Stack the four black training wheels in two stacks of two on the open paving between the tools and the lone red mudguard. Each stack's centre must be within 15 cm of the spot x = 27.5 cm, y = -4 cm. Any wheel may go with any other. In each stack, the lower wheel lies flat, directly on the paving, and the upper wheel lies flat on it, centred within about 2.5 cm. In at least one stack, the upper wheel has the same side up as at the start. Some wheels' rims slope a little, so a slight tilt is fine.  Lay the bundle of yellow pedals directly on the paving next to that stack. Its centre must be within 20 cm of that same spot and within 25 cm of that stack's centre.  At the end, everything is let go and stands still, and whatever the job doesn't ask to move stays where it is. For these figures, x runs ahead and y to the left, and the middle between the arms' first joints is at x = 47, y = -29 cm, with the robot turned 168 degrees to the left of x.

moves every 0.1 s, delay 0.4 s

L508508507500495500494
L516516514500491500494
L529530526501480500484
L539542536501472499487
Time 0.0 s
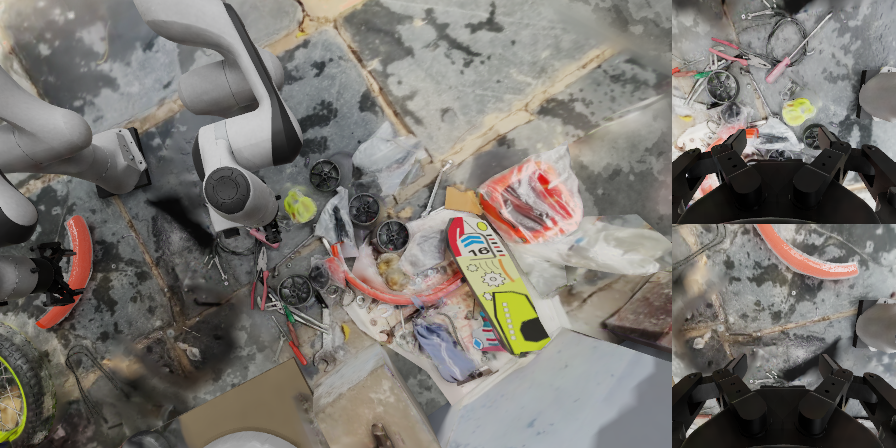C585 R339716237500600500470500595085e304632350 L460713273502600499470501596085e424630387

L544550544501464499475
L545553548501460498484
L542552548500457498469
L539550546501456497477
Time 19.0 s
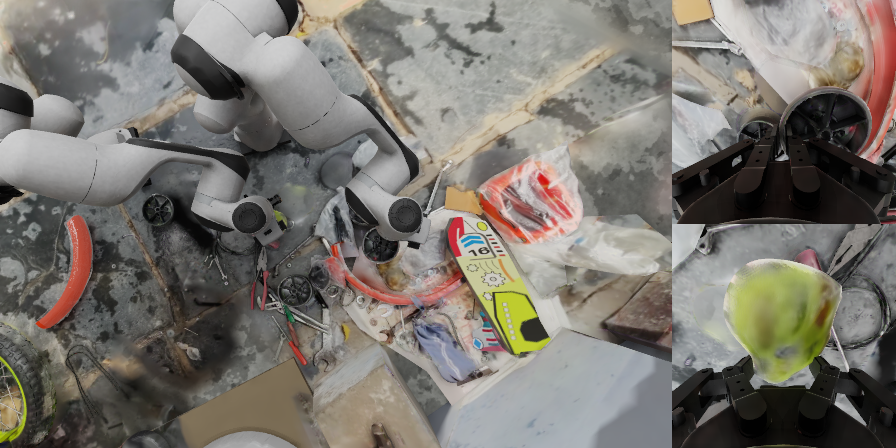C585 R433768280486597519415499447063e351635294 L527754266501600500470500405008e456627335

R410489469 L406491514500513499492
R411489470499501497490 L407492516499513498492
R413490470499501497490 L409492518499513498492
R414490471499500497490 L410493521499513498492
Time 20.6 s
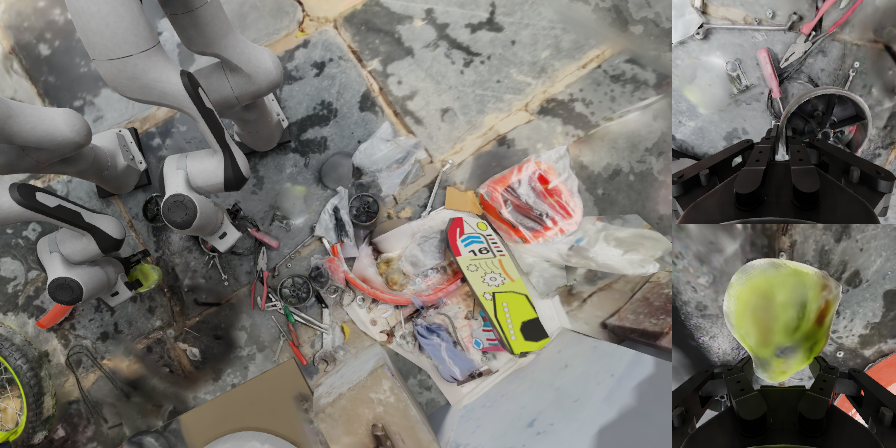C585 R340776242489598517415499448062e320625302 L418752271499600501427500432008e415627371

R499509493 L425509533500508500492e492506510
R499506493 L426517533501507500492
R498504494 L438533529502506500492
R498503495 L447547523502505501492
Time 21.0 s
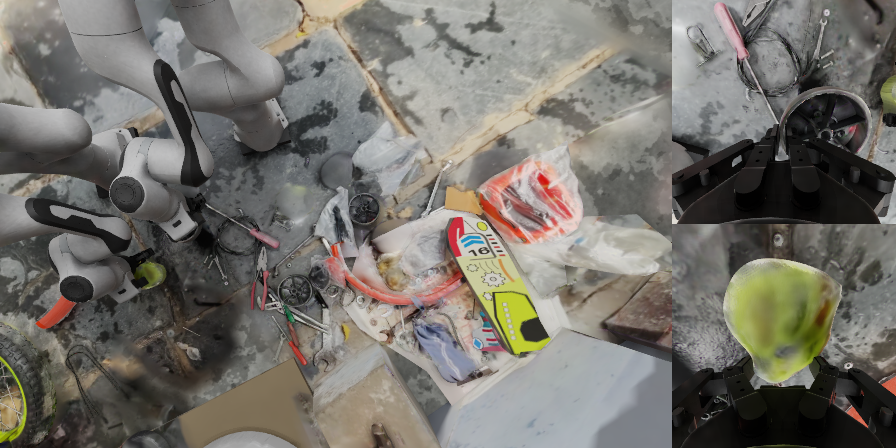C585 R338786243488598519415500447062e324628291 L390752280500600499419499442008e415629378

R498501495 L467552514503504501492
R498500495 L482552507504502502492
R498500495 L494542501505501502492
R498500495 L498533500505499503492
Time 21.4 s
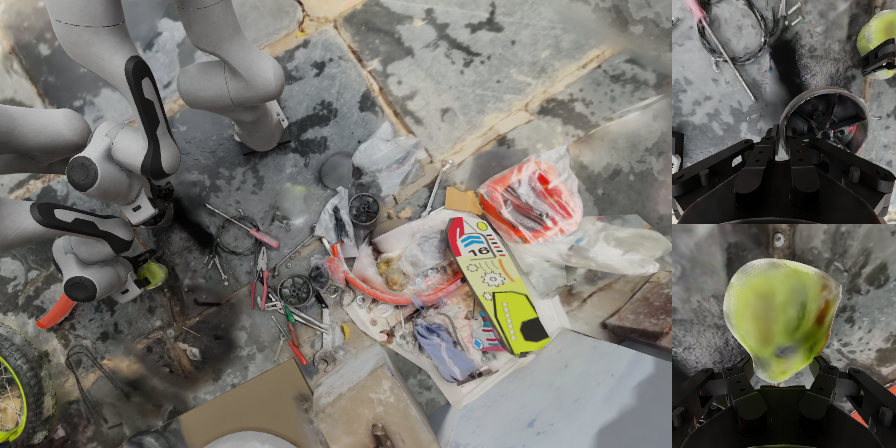C585 R338788243488598519416500446062e325628288 L368758289502600497414500449008e413629375

R498500496 L499523500504499503492e499498456
R498500498 L501517501503499502492e496501474
L504512501
L507510501
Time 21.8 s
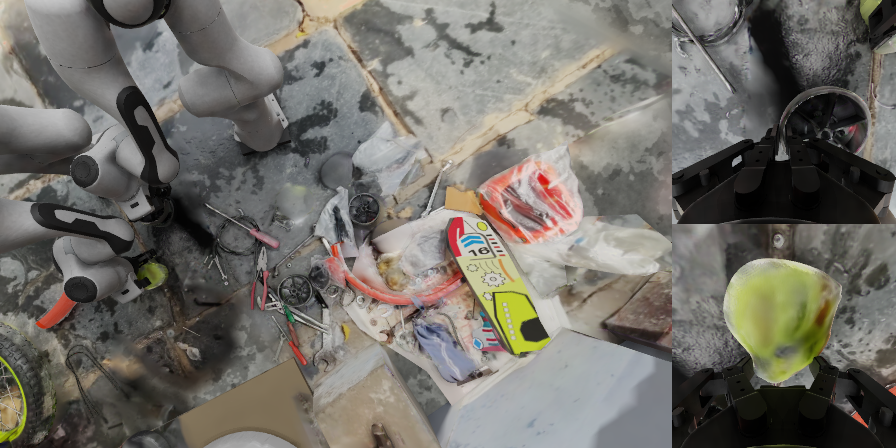C585 R338788242488598518416500446062e325629288 L364771291502600498412500452008e410626358

L509509501
L510508500
L511507500
L511507500
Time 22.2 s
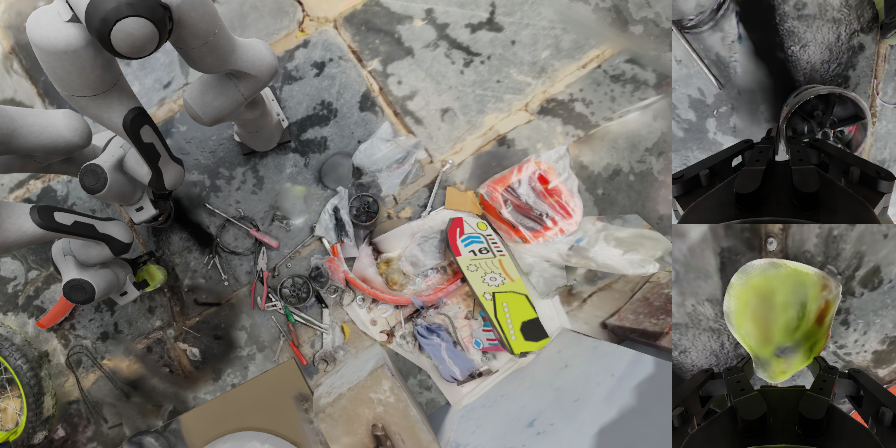C585 R338788241488598518415500447062e325629287 L361774291498600500413498451008e410626349

L511507500
L511506500
L511506499
L511505499
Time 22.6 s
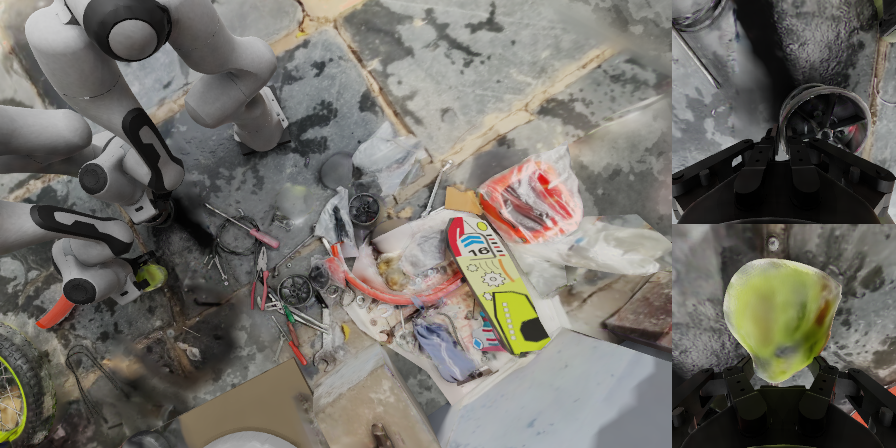C585 R338788242488598518415500447062e325629287 L361775291498600500413498451008e410626349

L509504500
L506503500
L502501500
hold
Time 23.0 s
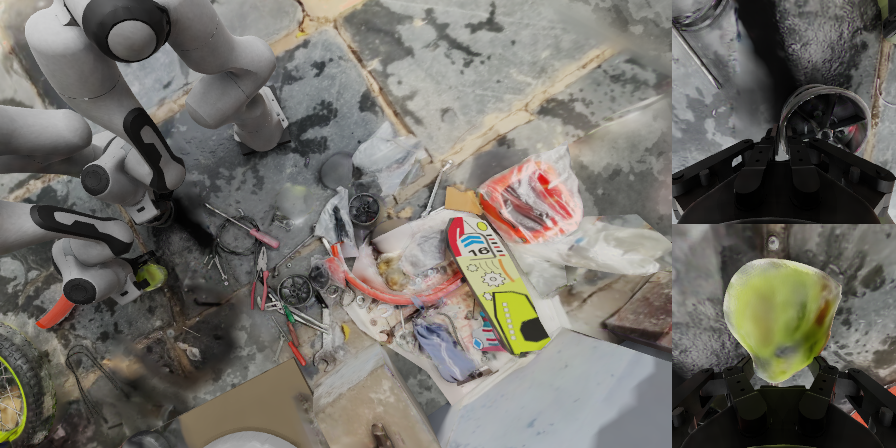C585 R338788242488598519415500447062e325629287 L362776291498600501413499451008e409626349

hold
hold
hold
hold
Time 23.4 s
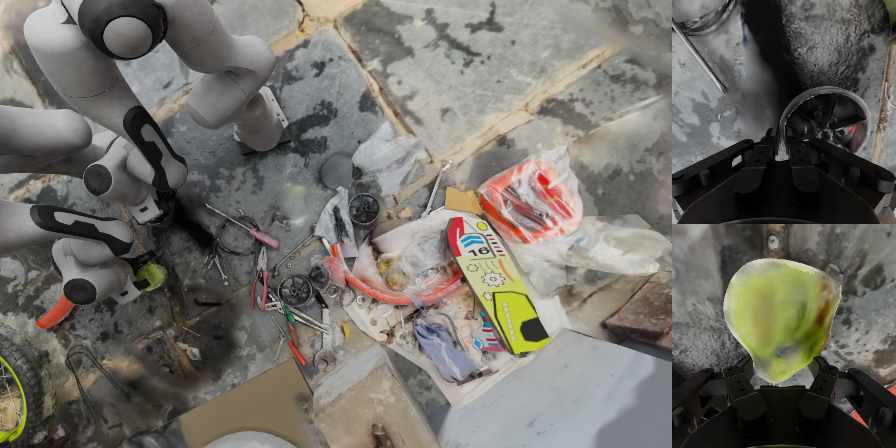C585 R338788242488598519415500447062e325629287 L364777291500600500413500451008e408627350

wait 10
R500499500500500500523 L500499502500500500522
R500499500500500500523 L500499502500500500522
R500499500500500500523 L500499502500500500520
R500498500500500500515 L501499502501500499512
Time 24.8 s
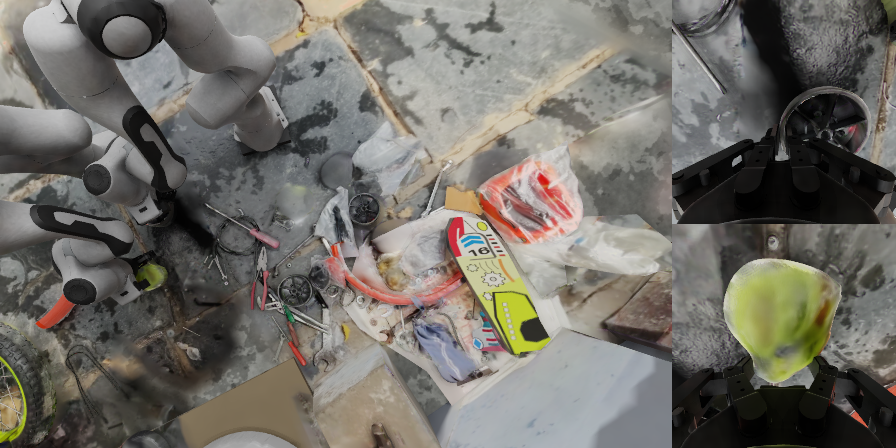C585 R338788242488598519415500447062e325629288 L364776290500600500413500451008e408627350

R500487501501500500506 L502487502
R500475502 L502474501
R499452500 L515459496500503500500e515500559
R499433499 L529448491499507500500e515505580
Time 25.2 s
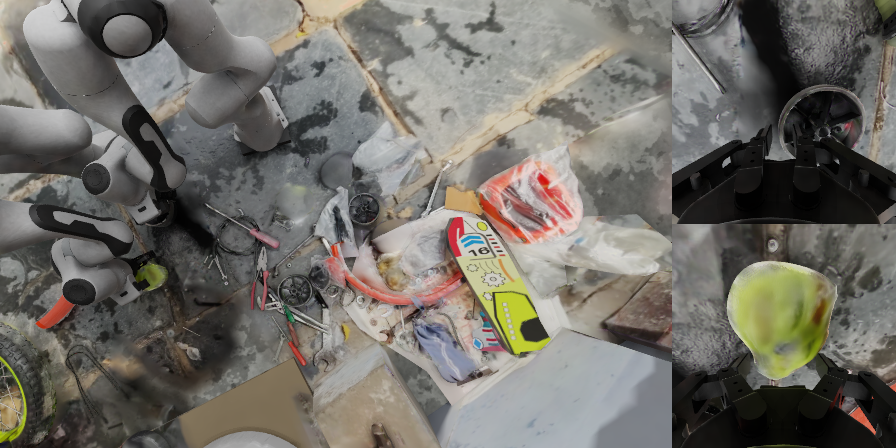C585 R338787241488598518415500447085e324628289 L363776291500600500412499452030e409626351

R495418496 L552449481497511500500e513508582
R492410494498499497500 L570454473495515499500e511510576
R485410491498499497500 L584468473494517499500
R479413488499499496500 L591483477495517499500
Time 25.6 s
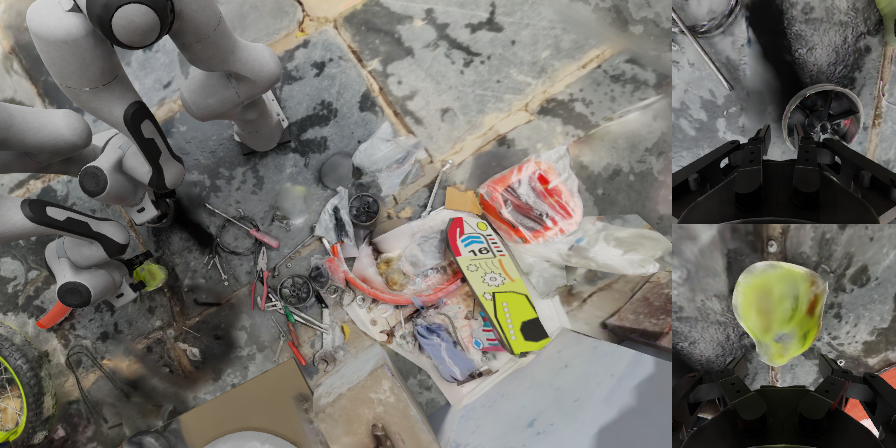C585 R337777241486597520415499448085e321626299 L366770291499600505412502452030e412626357

R475423485500499496500 L593494482497518499500
R473432482501498496500 L593500485498519498500
R476450483501498497500 L594501486499521497500
R480465485501497498500 L595501484499522497500
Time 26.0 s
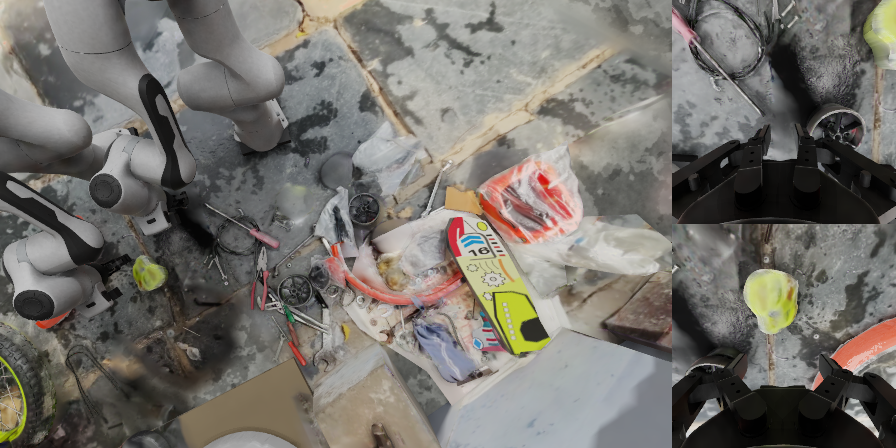C585 R333750238485597519414497449085e314624320 L386758281498600501406499466030e416626370

R488484490502497499500 L595501485498522497500
R494496494502497499500 L594502486498522498500
R498503496502496499500 L593504489498523498500
R499505497502496499500 L592505490499523498500
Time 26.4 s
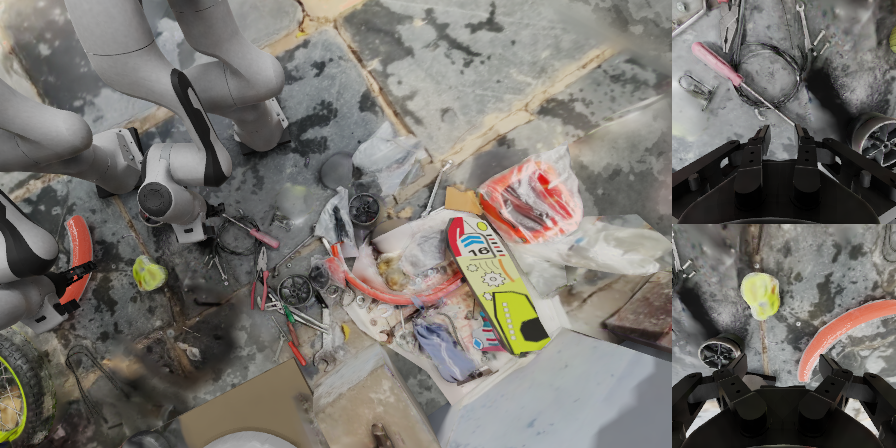C585 R326730233488598517413498450085e310625332 L412757276498600502401498484030e418626371

R499505497502496499500 L592507492499524498500
R499505497502497499500 L591506492500524498500
R499505497502498499500 L590506492500524499500
R499504497 L590506492500523499500
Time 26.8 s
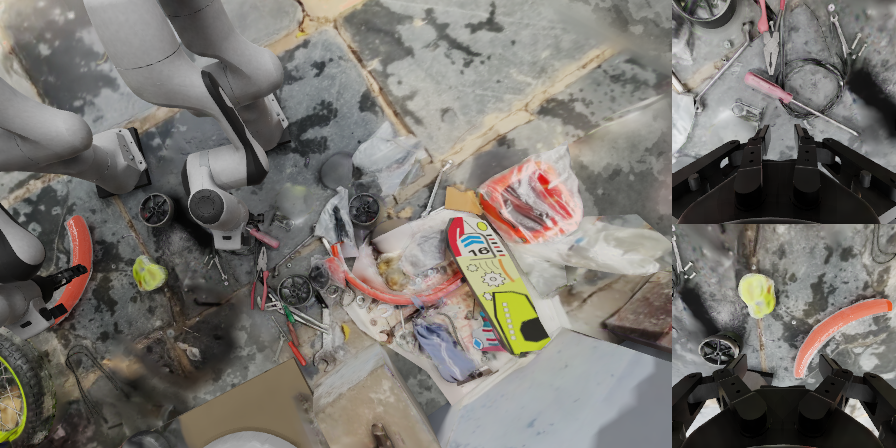C585 R325728233488598518414499450085e310625332 L436756273499600500400499503030e420625366

R500503496 L591506494500523499500
R501501497 L592507496501523499500
R502500498 L592508498501522499500
R502499499 L593508499501522499500
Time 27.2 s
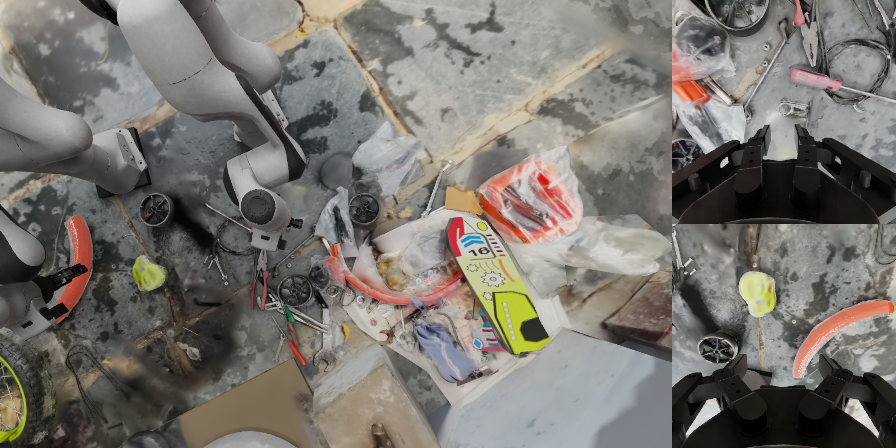C585 R324729233488598519415500448085e310625332 L463756272500600500403500526030e426623358

R502499500 L593512502501521499500
R502500500 L593515504501520499500
L587523507501518499500
L582530507501517499500
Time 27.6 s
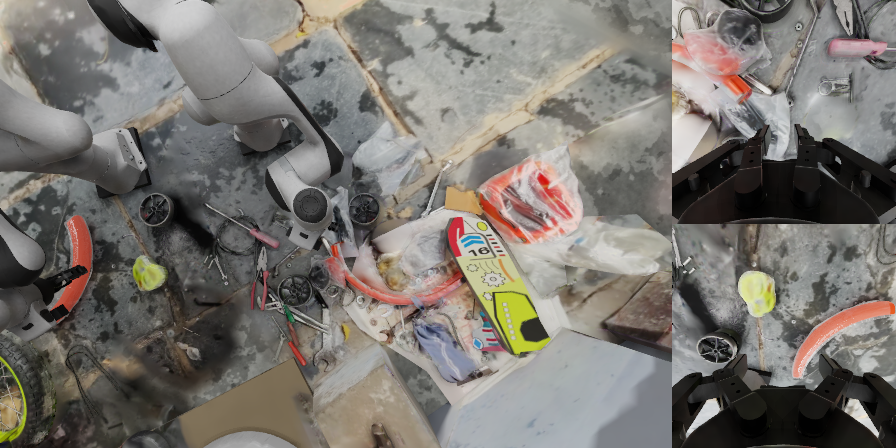C585 R324729232488597520415500448085e310625330 L492756273500600499412500548030e437622348

L566539506501515499500
L552546503501513499500
L534546499501510499500
L522542497500507499500
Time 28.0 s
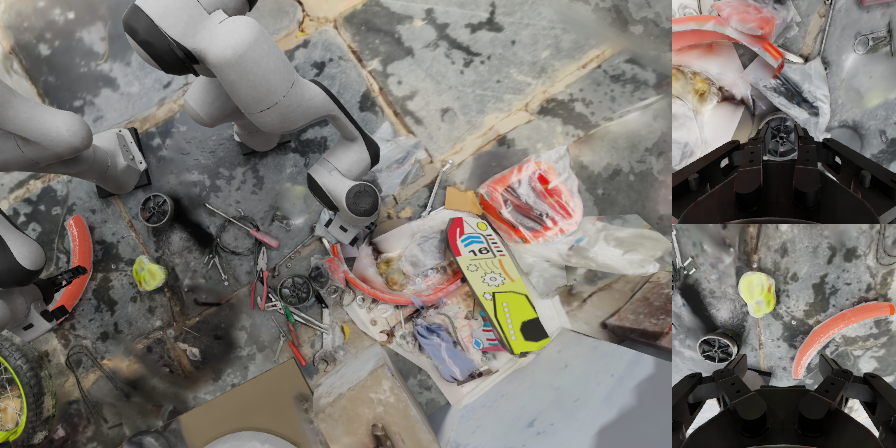C585 R324729232488597520415500447085e310625330 L517758276499600499422500562030e449624339

L513531496500505499500
L510521496499503499500
L508511496
L507506497
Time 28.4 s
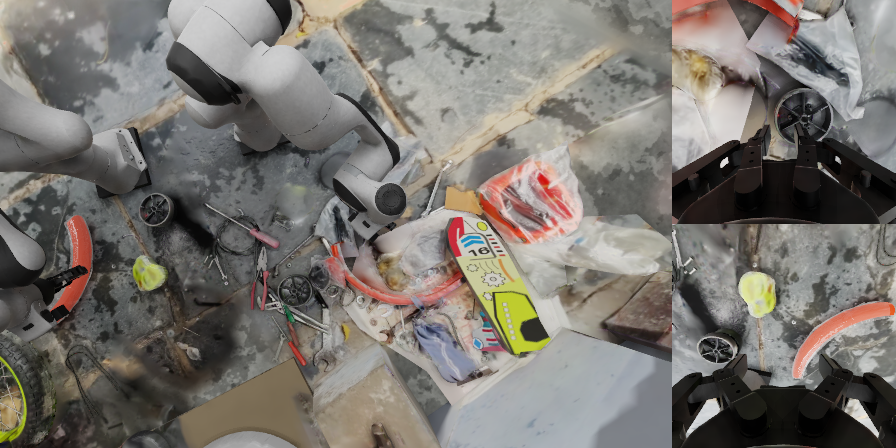C585 R324729232488597520415500447085e310625330 L528768278500600500428499569030e459628332

L506503497
L506503498
L505504498
L505504498
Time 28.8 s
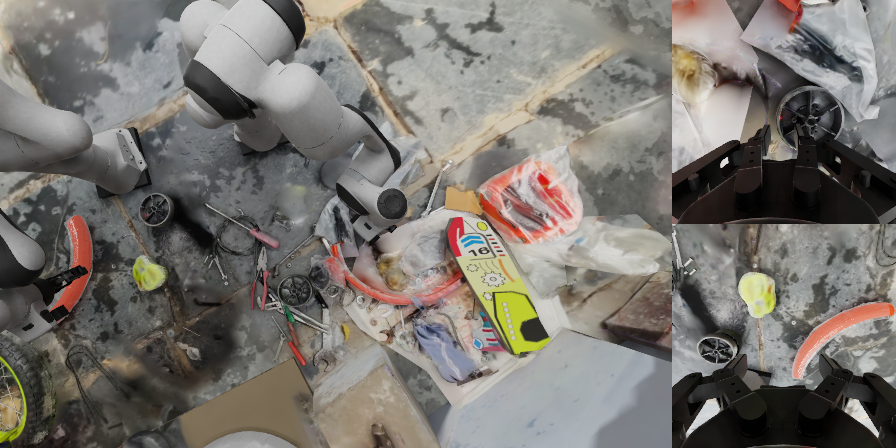C585 R324729232489597519415500447085e310625330 L529774277499600501429499570030e463631328

L504504498
L502504499
L501503498
L500501498
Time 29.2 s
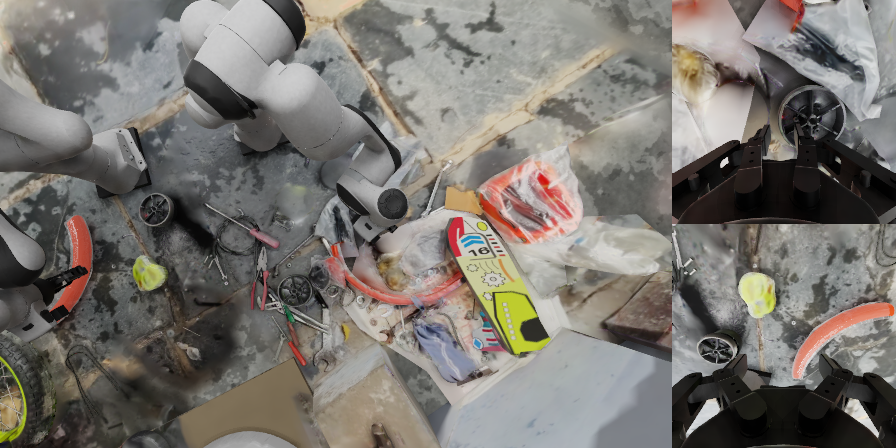C585 R324729232489597519415500447085e310625330 L530774277500600501430500571030e464631328

hold
hold
hold
hold
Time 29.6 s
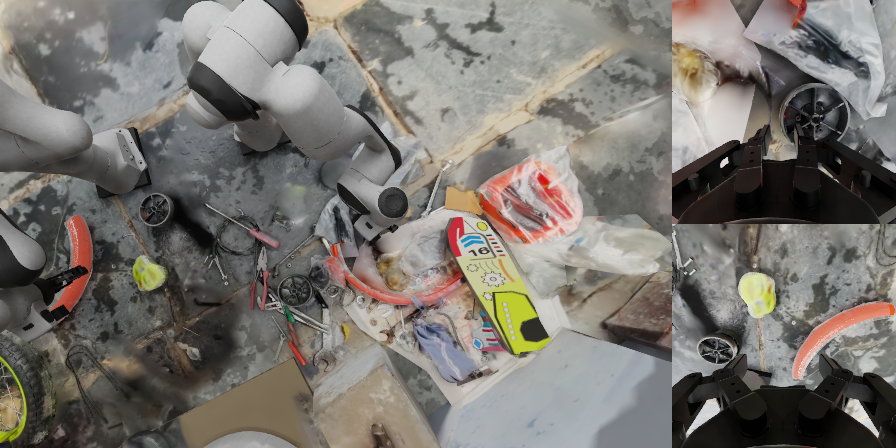C585 R324729232489597519415500447085e310625330 L531775277501600500430500571030e465631327

hold
hold
L499507500
L498515499
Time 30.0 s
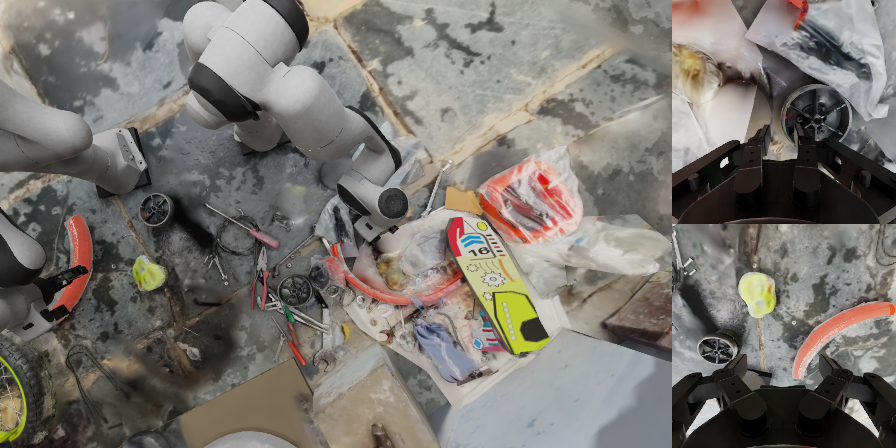C585 R324729232489598519415500448085e310625330 L531775277501600500430501571030e465632327

L498522499
L498527498
L498527499
L499524499
L501517499
L502512498
L503507498
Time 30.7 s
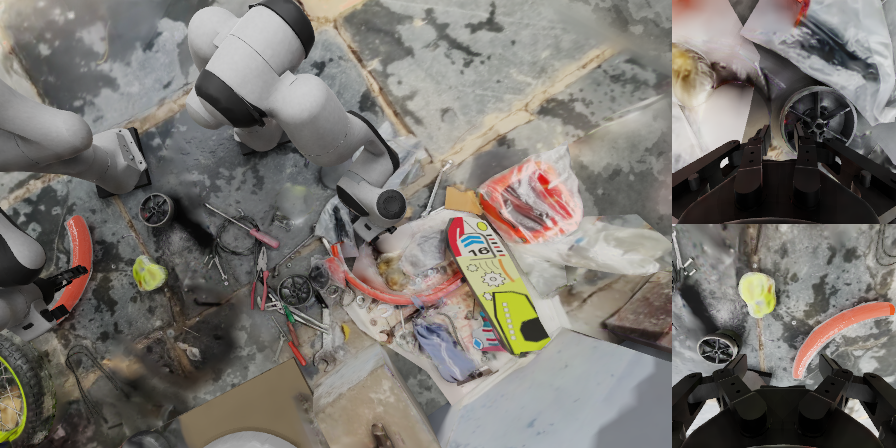C585 R324729232489598519415500448085e310625330 L530781277500600500430500571030e468634324

L502504498
L502502498
L501501498
L501502498500501500470
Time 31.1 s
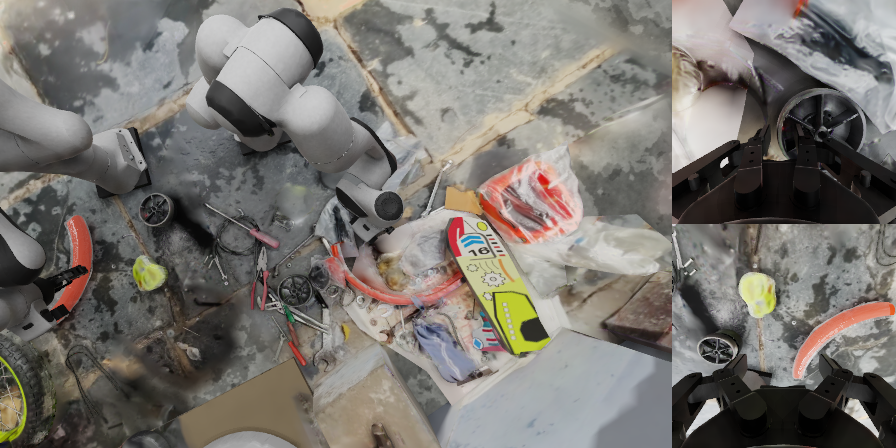C585 R324729232489598519415500448085e310625330 L530786277500600500430500571030e470636322

L501502499500501500470
L501502499500500500474
L501502500500500500483
L500501500500500500492
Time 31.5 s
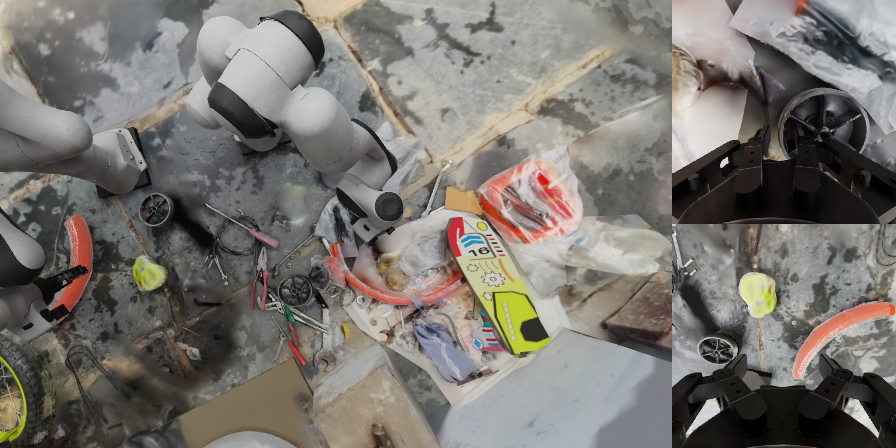C585 R324729232489598519415500448085e310625330 L530786276500600500430500571028e471637322

L500501500500500500493
L500501500500500500493
L500490500
L500478500
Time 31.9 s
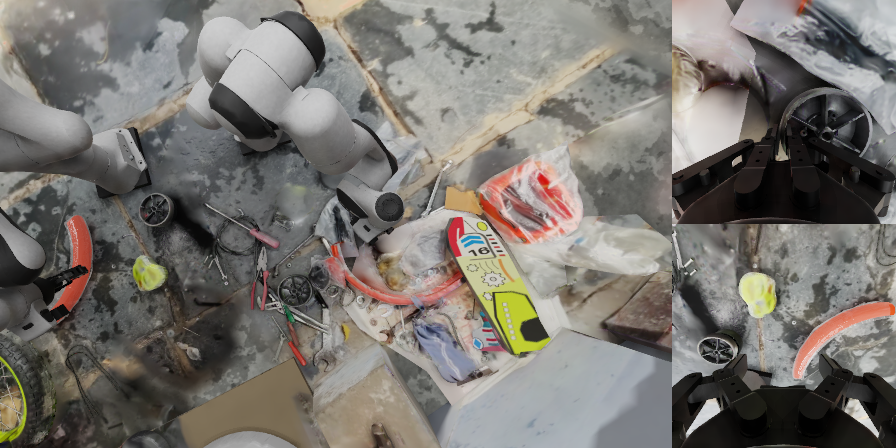C585 R324729232489598519415500448085e310625330 L530786276500600500430500572008e471637322

L498455500
L496434501
L479417500
L464409499
L440420498
L421436498502498500493
L406458499503497500493
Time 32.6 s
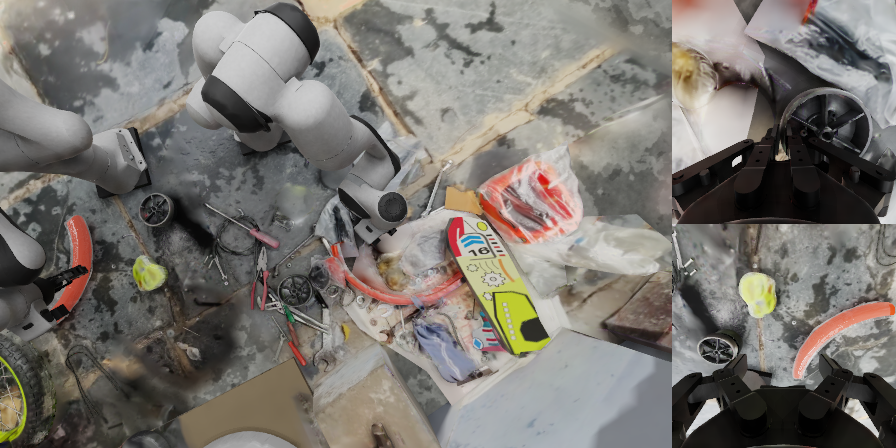C585 R324729232489598519415500448085e310625330 L531776274500600499430501572008e465633326

L401474499503497500493
L400485500503497499493
L403490500502497499493
L404491500502496499493
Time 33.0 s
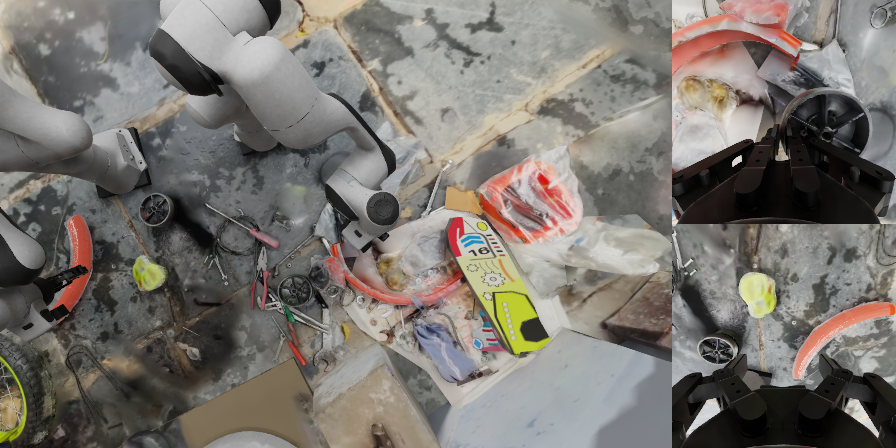C585 R324729232489598519415500448085e310625330 L516756268499600498431501572008e450625337

L407491499501496499493
L409491499501496499493
L410491499500496499493
L411492499501496499493
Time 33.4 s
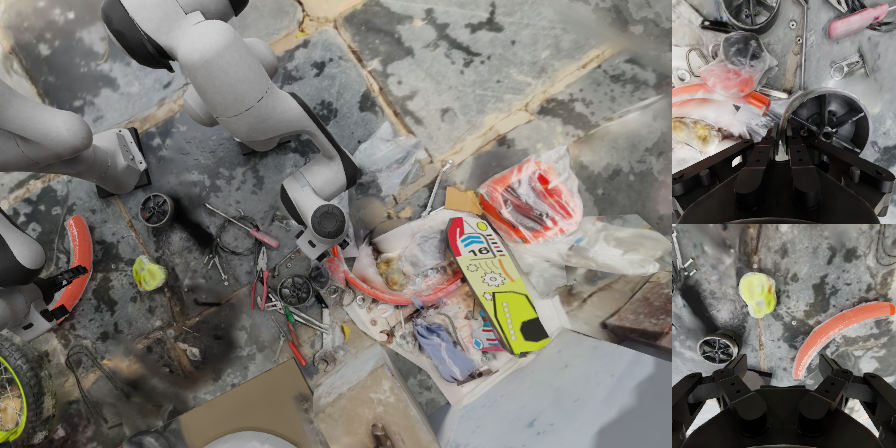C585 R324729232489598519415500448085e310625330 L488755263499600499430500572008e438622344

L412492498501496499493
L414493498501496498493
L415493498501496498493
L416493497501495499493
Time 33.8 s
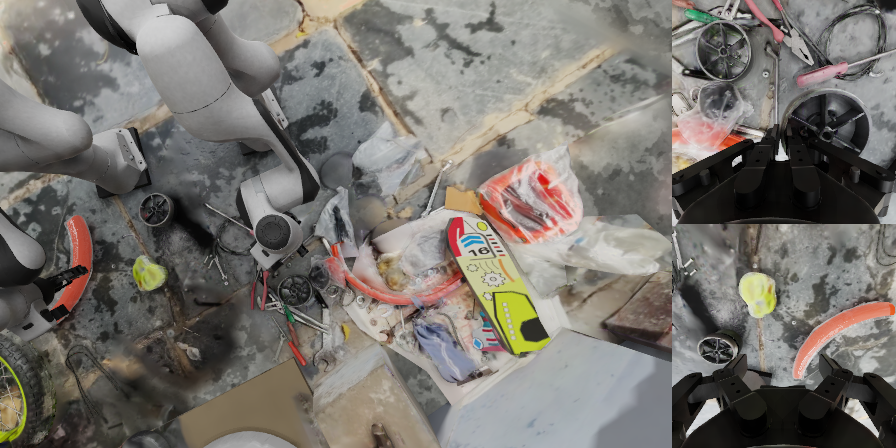C585 R324729232489598519415500448085e310625330 L460754258499600499430500571008e430622348

L417493493501495499493
L417493491501496499493
L416496489502496499493
L416504488503496500493
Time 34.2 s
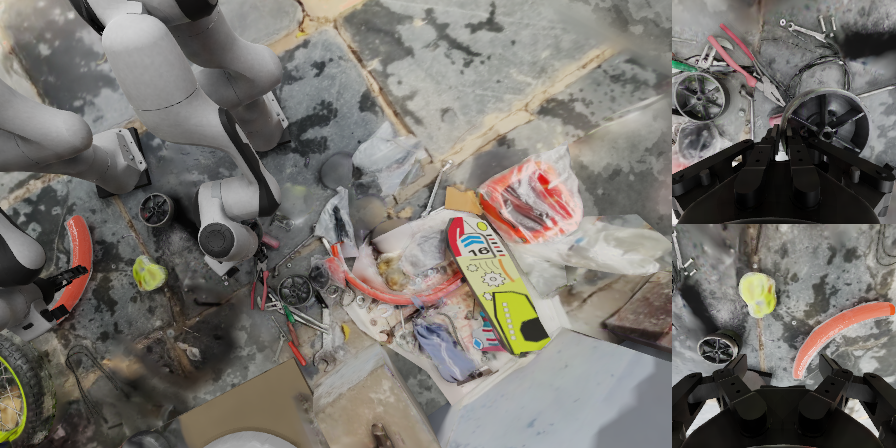C585 R324729232489598519415500448085e310625330 L436754255499600499429500571008e426622350

L418512487503496500493
L426529487503496499493
L432544486503496499493
L447560487502496500493
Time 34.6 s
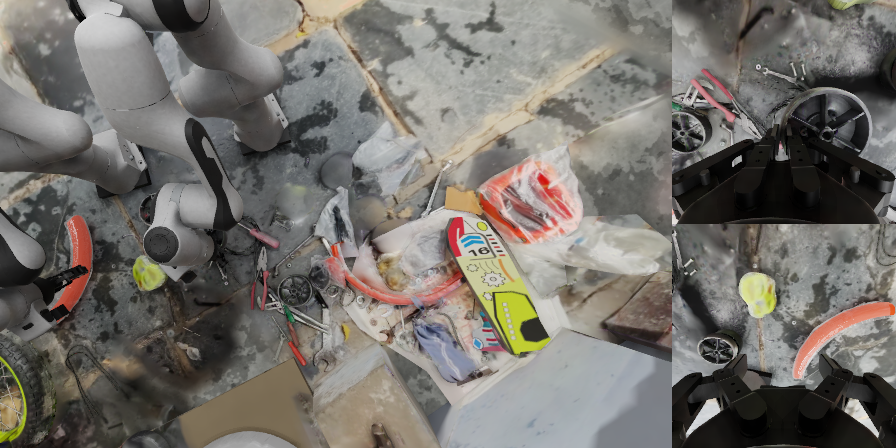C585 R324729232489598519415500448085e310625330 L407753251499600497428501569008e424623346

L459571490503497502493
L475569493503497502493
L488563496503497501493e502533436
L496547496502497499493e496525457
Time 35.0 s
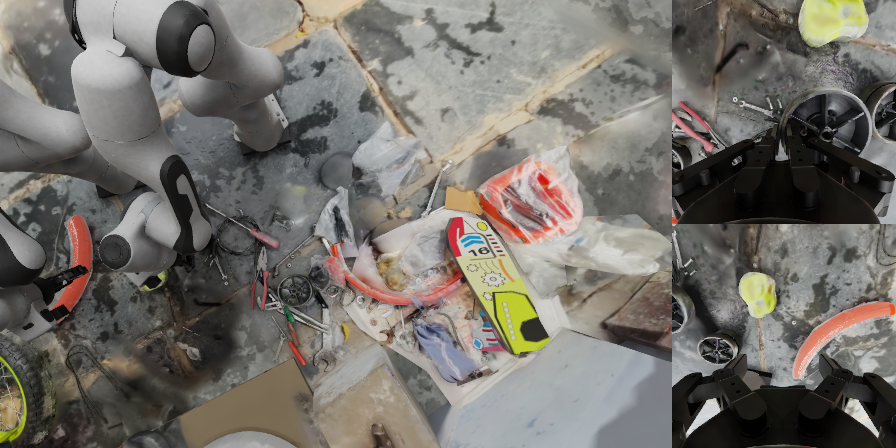C585 R324729232489598519415500448085e310625330 L386761247502600497427503568008e427626330

L500533496500498498493
L501519496498499497493
L502511496497499496493
L503506497498499496493
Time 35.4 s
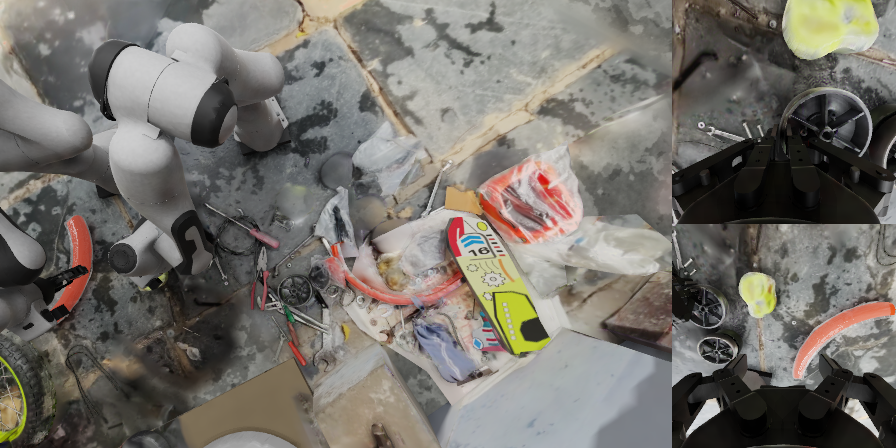C585 R324729232489598519415500448085e310625330 L379780247497600502426497567008e432634309

L503504497498499496493
L503503498498499497493
L504503498498499496493
L504502499498499497493
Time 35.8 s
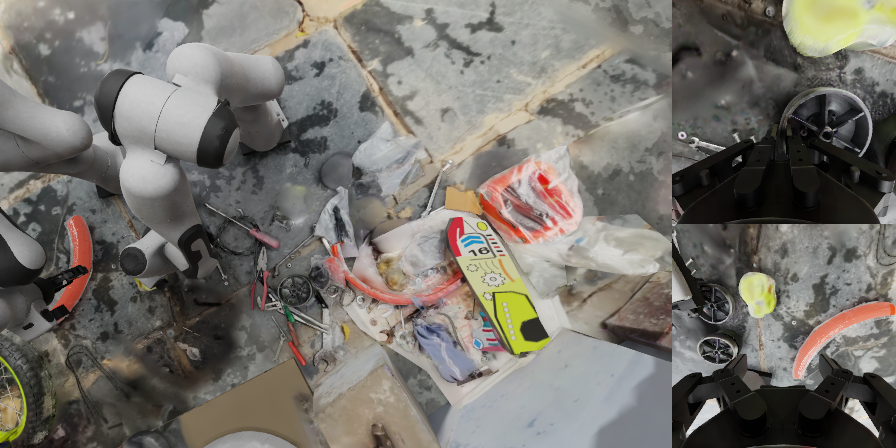C585 R324729232489598519415500448085e310625330 L379786246497600502426497567008e431638303

L504502499498500497493
L504501499498500497493
L504501499498500497493
L504501499498499497493
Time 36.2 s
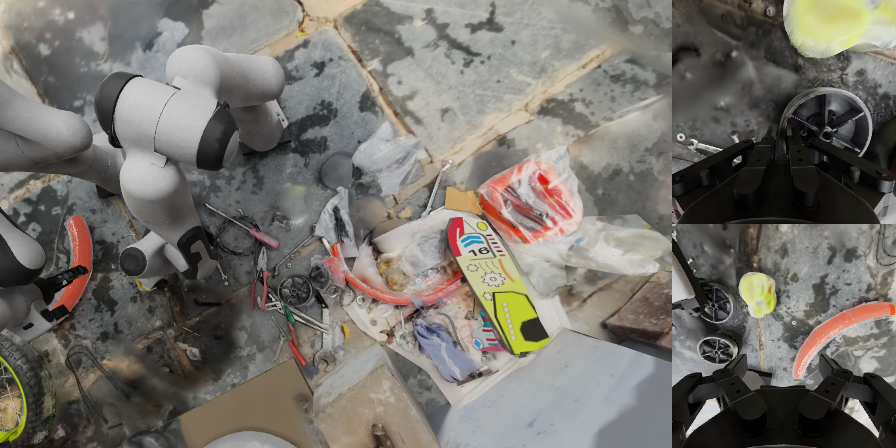C585 R324729232489598519415500448085e310625330 L378786246497600502425497566008e431639302

L504501499499499497493
L504500499499499497493
L504500499
L504500499499500497522
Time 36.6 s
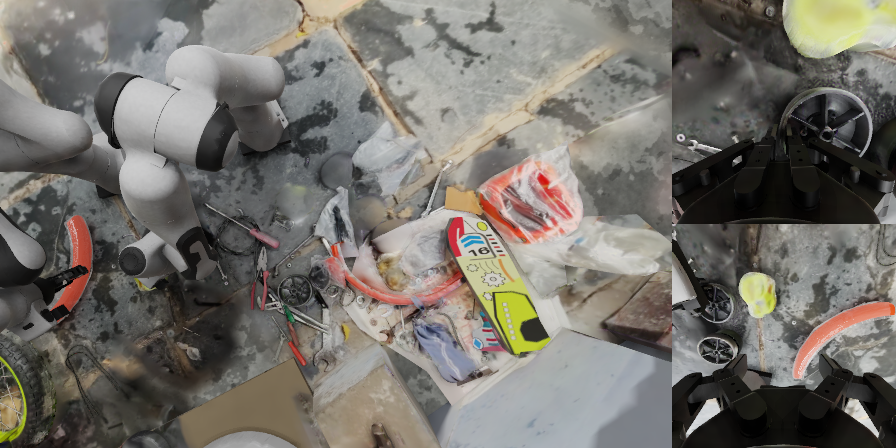C585 R324729232489598519415500448085e310625330 L378786246498600501425497567008e431639302

L504499499499500498522
L504498499499500498520
L503497500499500498512
L502485501
